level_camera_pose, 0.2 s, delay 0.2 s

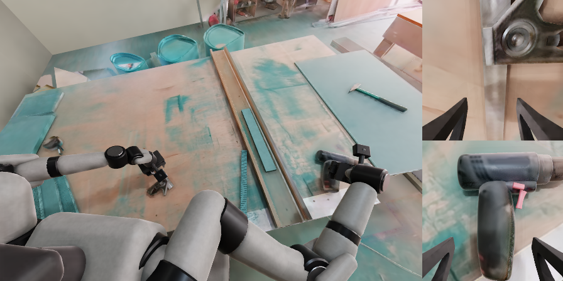R 463 649 233, 17 87 47, 94 0 -35, 78. L -320 701 293, 0 100 0, -76 0 -65, 48. Camera 733, -7 84 53, 100 9 0
R616662308517587547594500465078 L420675323500600500424500435048

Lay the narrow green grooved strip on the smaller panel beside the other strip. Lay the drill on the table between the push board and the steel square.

R616662308517587547594500465080 L433669321500600505416503446050
